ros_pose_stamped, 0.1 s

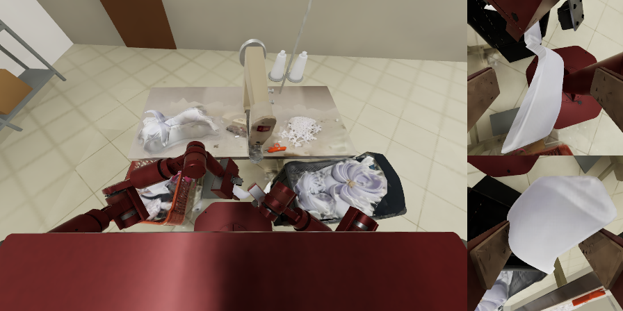R 236 -134 -13, 38 -12 -92, 72 66 21, 53. L 241 -22 60, -23 -48 -84, -97 22 13, 74. Base. Head 0 63. Camera 80 0 703, 45 0 -89, 0 -100 0
right_pose: {position: {x: 0.2360, y: -0.1344, z: -0.0133}, orientation: {x: 0.414, y: 0.887, z: 0.026, w: 0.203}}
right_gripper: {position: 0.0529}
left_pose: {position: {x: 0.2410, y: -0.0217, z: 0.0598}, orientation: {x: 0.611, y: -0.741, z: 0.120, w: 0.251}}
left_gripper: {position: 0.0740}
base: {forward: 0.0000, left: 0.0000, turn_left: 0.000}
head: {pan: 0.000, tilt: 1.101}

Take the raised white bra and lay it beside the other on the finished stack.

right_pose: {position: {x: 0.2408, y: -0.1242, z: 0.0018}, orientation: {x: 0.418, y: 0.885, z: 0.027, w: 0.206}}
right_gripper: {position: 0.0139}
left_pose: {position: {x: 0.2411, y: -0.0216, z: 0.0599}, orientation: {x: 0.612, y: -0.741, z: 0.120, w: 0.251}}
left_gripper: {position: 0.0733}
base: {forward: -0.0001, left: -0.0001, turn_left: 0.000}
head: {pan: 0.000, tilt: 1.099}
